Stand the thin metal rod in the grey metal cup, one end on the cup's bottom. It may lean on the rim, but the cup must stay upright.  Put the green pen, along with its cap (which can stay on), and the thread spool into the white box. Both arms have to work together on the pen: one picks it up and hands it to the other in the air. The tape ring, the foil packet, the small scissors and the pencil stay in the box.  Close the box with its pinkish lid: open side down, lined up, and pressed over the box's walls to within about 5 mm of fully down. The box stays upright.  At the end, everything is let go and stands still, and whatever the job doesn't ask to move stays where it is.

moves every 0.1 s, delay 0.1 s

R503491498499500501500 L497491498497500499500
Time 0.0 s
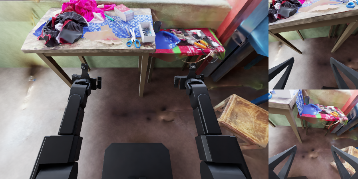C560 R572629349510554583599487496099e575605231 L432629349490554584599517501099e426604232

R507485495497500502500 L494484495493500498500
R513460494496500503500 L487456496491499496500
R524443491494501503500 L479436496487499496500
R530426494496501502500 L474417501489499497500
R528419496497501503500 L475414500489499496500
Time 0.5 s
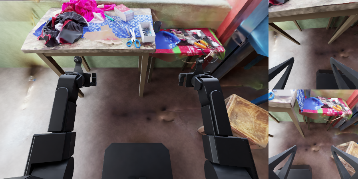C560 R576615342504569572600494500099e580603233 L427615343495577563600507499099e418598238

R526421497498501503500 L477422497488499496500
R525427495497501502500 L477428496488499496500
R520446497498501501500 L482445498492499497500e374393528
R516460500501501501500e527484514 L471465488488501509500e395394518
R509483498e520489504 L483482491493502509500
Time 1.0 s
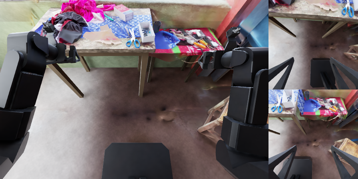C560 R583586340498575567600502500099e590598243 L416586341500589545600499502099e391578253

R508493500501500497500 L505495498499503502500
R500498501 L512505497499503499500
L506504497
L504503497
L503503496
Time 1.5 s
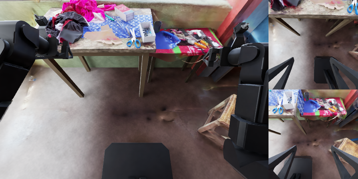C560 R586584339500575567600500500099e594596244 L417583342499589546600500501099e382565255

L503503497
L502502497
L501501499
B505501499
B509502499
B514504498
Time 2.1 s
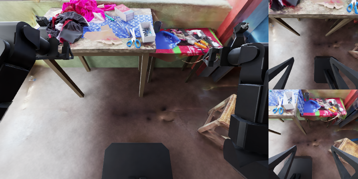C560 R585584340500574567600500500099e594596244 L418583342500589545600500500099e382566256

B518505498
B519506498
B519507498
B519507499
B519507499
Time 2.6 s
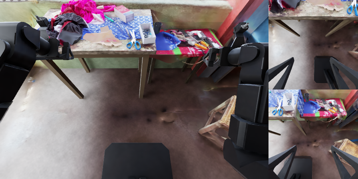C560 R588586339500574567600500500099e597597243 L420585340500589545600500501099e385567253

B519506498
B519506498
B519506498
B519507498
B520507498
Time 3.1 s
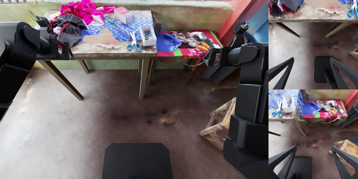C560 R587588338500574567600500500099e595600243 L419588341500589545600500500099e383570254

B520507498
B520507498
B519506499
B519506499
B519506498
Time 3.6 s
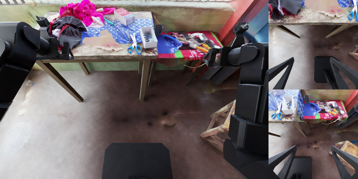C560 R587586341500574567600500501099e596597245 L419585342500589545600500501099e384567255

B519507498
B519507498
B519507498
B519507498
B519507498
